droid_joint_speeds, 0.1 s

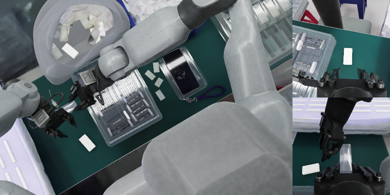R joints 26 70 -97 96 76 -13 -7, 376 155 107, 0 63 -78, 100 0 0, 31. L joints 133 62 -50 -97 -3 -33 27, 308 202 89, -38 -15 -91, -25 97 -6, 46. Camera 103 22 1336, 14 -8 -99, -51 -86 0

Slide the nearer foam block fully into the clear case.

[0.00, 0.00, 0.00, 0.00, 0.00, 0.00, 0.00, 0.74, 0.03, -0.01, -0.05, 0.00, 0.03, 0.03, 0.02, 0.49]
